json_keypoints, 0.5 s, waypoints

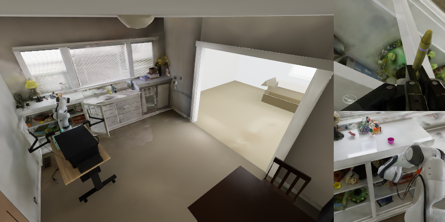R 620 -76 30, 32 25 -91, -50 87 6, 6. Camera -2837 270 1842, 61 -60 -51, -70 -71 0
{"arm": {"points": [581.3, -106.0, 139.9, 626.6, -87.3, 29.5, 613.5, -64.5, 31.2]}}

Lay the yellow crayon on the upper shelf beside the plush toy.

{"arm": {"points": [576.9, 125.0, 174.1, 625.3, 120.7, 63.9, 622.4, 140.8, 63.7]}}
